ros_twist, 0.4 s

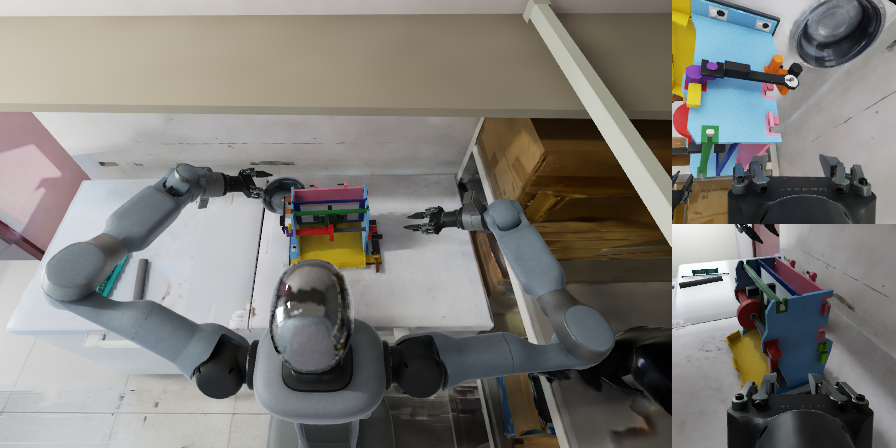R 477 -269 225, 30 78 -55, 94 -35 0, 39. L 585 173 300, 47 -73 -50, 88 45 16, 64. Camera -174 -43 1177, 56 1 -83, 1 -100 -1

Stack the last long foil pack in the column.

right_twist: {linear: {x: 0.000, y: 0.000, z: 0.000}, angular: {x: 0.00, y: 0.00, z: 0.00}}
right_gripper: {position: 0.039}
left_twist: {linear: {x: -0.006, y: 0.123, z: -0.079}, angular: {x: -0.13, y: 0.07, z: 0.29}}
left_gripper: {position: 0.065}
